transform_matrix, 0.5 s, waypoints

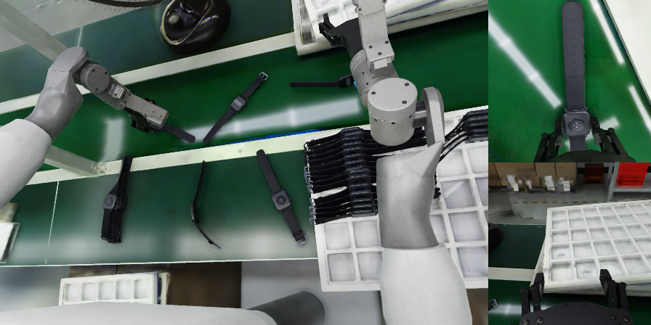R 574 -222 217, 95 15 -27, 15 -99 -1, 72. L 524 320 15, 0 0 -100, -89 45 0, 37. Camera 131 -208 720, 31 32 -89, 1 -94 -34
right matrix: 0.267 0.148 0.952 0.574 0.027 -0.989 0.146 -0.222 0.963 -0.013 -0.268 0.217; gripper: 0.072
left matrix: -0.450 -0.893 -0.001 0.524 -0.893 0.450 -0.001 0.320 0.002 0.001 -1.000 0.015; gripper: 0.037

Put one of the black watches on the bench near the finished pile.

left matrix: -0.399 -0.917 -0.006 0.516 -0.917 0.399 -0.006 0.319 0.008 0.003 -1.000 0.051; gripper: 0.025
